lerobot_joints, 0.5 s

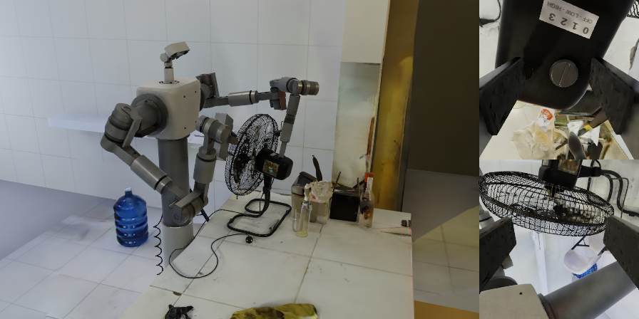R joints 150 -83 -80 -105 91 127 72, 354 -151 463, 0 86 -50, 0 -50 -86, 70. L joints -11 92 2 -49 73 -104 -61, 493 133 354, -19 4 -98, -15 99 6, 51. Camera 941 -1678 998, -32 88 -34, 94 34 0
{"right_j1.pos": 149.8, "right_j2.pos": -82.9, "right_j3.pos": -79.7, "right_j4.pos": -104.8, "right_j5.pos": 90.6, "right_j6.pos": 127.0, "right_j7.pos": 72.5, "right_grip.pos": 75, "left_j1.pos": -10.7, "left_j2.pos": 91.6, "left_j3.pos": 1.7, "left_j4.pos": -49.2, "left_j5.pos": 73.3, "left_j6.pos": -103.6, "left_j7.pos": -61.1, "left_grip.pos": 54}

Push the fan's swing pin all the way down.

{"right_j1.pos": 149.8, "right_j2.pos": -82.9, "right_j3.pos": -79.7, "right_j4.pos": -104.8, "right_j5.pos": 90.6, "right_j6.pos": 127.0, "right_j7.pos": 72.5, "right_grip.pos": 75, "left_j1.pos": -11.1, "left_j2.pos": 91.4, "left_j3.pos": 1.9, "left_j4.pos": -49.0, "left_j5.pos": 73.2, "left_j6.pos": -103.7, "left_j7.pos": -68.9, "left_grip.pos": 41}
